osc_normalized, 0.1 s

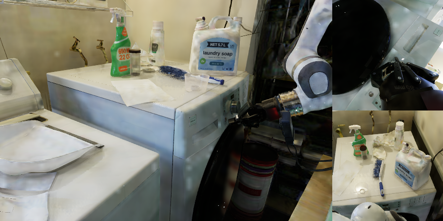R 413 -44 -104, 76 45 -46, 9 63 77, 0. Camera 90 641 216, 64 -67 -37, -71 -70 4

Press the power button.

[-0.002, 0.001, 0.000, 0.000, 0.000, 0.000, 1.00]
